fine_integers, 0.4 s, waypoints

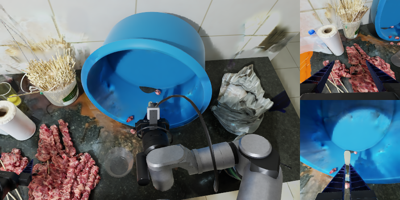R 474 -150 192, 89 -7 -44, -5 -100 5, 12. L 343 331 196, 80 -19 -58, -25 -97 -2, 103. Camera 152 -9 959, 43 -17 -89, -15 -98 12
47361,-15002,19200,26089,-273,16160,1211,34299,33061,19593,26860,-3550,13974,10340

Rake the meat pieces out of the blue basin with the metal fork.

47062,-14882,21268,26101,-277,16154,0,34299,33061,19593,26860,-3550,13974,10340
